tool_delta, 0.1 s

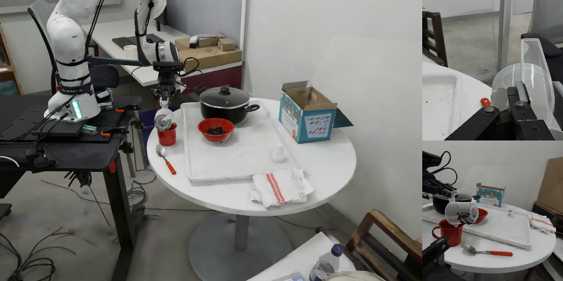R -190 580 1222, 2 18 -98, -100 -3 -2, 24. Camera 767, 0 53 85, 100 -1 0

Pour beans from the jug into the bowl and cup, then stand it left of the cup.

R501498492499512503476
